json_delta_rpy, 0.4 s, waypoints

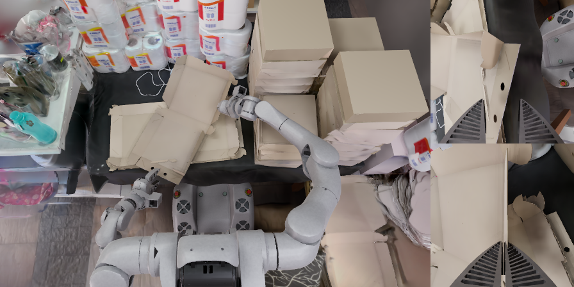R 662 -51 100, 45 33 -83, -19 -88 -45, 2. L 338 247 63, 65 -26 -72, -71 12 -69, 55. Camera -4 -19 1359, 36 0 -93, -3 -100 -1

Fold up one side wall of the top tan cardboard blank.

{"right": {"position": {"x": 0.1, "y": -0.1, "z": 0.0}, "grip": 0.00}, "left": {"position": {"x": 36.7, "y": -13.3, "z": 3.1}, "rotation": {"roll": 0.2, "pitch": -0.2, "yaw": 0.3}, "grip": 0.47}}
